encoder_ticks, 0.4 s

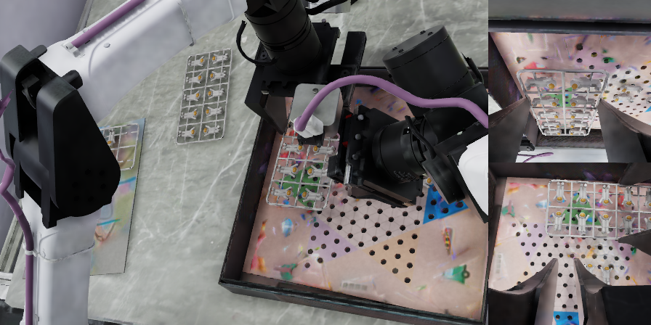R joints 35 99 51 2 -44 -38, 268 6 77, 1 86 -51, 100 1 4, 19. L joints -31 136 120 -77 0 -28, 353 77 54, -4 2 -100, -5 -100 -2, 76. Camera 2 -200 718, 36 44 -82, 21 -90 -39
2445,3172,2632,2071,1544,1615,19,1698,3594,3409,1178,2048,1734,76

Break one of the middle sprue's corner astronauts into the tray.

2516,3221,2666,2141,1601,1705,18,1701,3587,3391,1213,2059,1730,36
